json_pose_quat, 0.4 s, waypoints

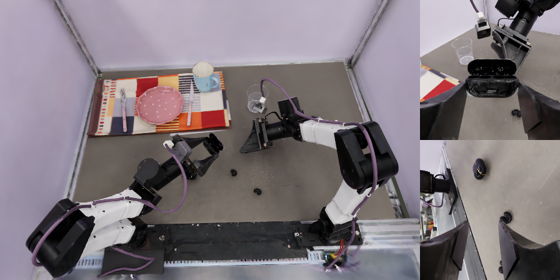R 271 -59 100, 2 92 -40, 42 -37 -83, 41. L 228 63 196, 56 -82 13, -82 -57 -7, 67. Camera -179 29 951, 50 3 -87, -1 -100 -5
{"right": {"position": [0.271, -0.059, 0.100], "rotation": [0.536, -0.817, -0.175, -0.124], "gripper": 0.041}, "left": {"position": [0.228, 0.063, 0.196], "rotation": [0.325, 0.572, -0.329, 0.677], "gripper": 0.067}}

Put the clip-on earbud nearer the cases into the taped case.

{"right": {"position": [0.252, -0.046, 0.091], "rotation": [0.520, -0.755, -0.360, -0.173], "gripper": 0.042}, "left": {"position": [0.226, 0.063, 0.200], "rotation": [0.328, 0.567, -0.332, 0.679], "gripper": 0.027}}
